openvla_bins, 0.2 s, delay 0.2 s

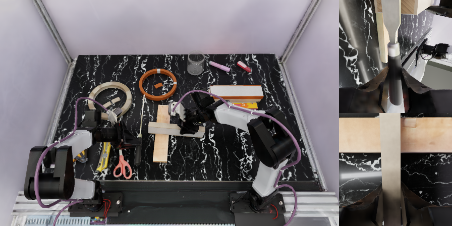R 51 71 1008, -70 35 62, 5 -85 53, 22. L -132 121 947, 84 4 53, 49 -44 -75, 19. Camera 949, -2 -52 -85

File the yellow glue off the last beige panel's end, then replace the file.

128 128 128 128 128 128 0 128 121 129 128 128 129 0
